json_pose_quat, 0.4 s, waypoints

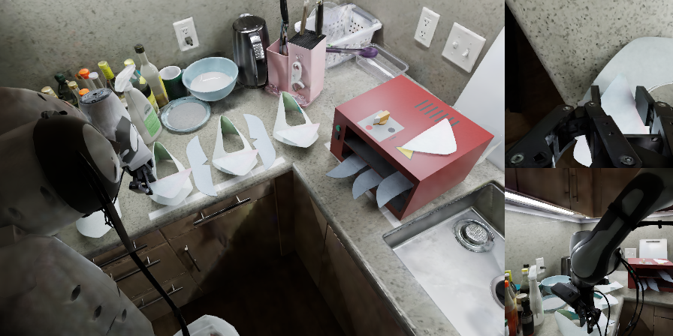R 519 252 85, -1 0 -100, 100 6 -1, 39. Camera -11 -174 862, 60 13 -79, 8 -99 -10
{"arm": {"position": [0.519, 0.252, 0.085], "rotation": [0.002, -0.685, -0.729, 0.003], "gripper": 0.039}}

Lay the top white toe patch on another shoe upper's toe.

{"arm": {"position": [0.521, 0.258, 0.063], "rotation": [0.000, -0.682, -0.731, 0.001], "gripper": 0.000}}
